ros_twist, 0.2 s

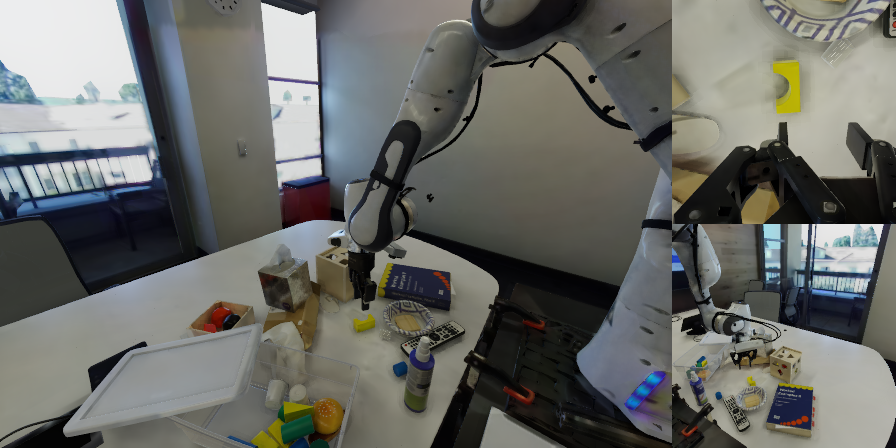R 518 9 117, -3 2 -100, -84 54 4, 53. Camera 171 536 603, 59 -72 -37, -78 -63 -2

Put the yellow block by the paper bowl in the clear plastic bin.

twist: {linear: {x: 0.004, y: -0.008, z: -0.028}, angular: {x: 0.00, y: -0.01, z: 0.07}}
gripper: {position: 0.052}
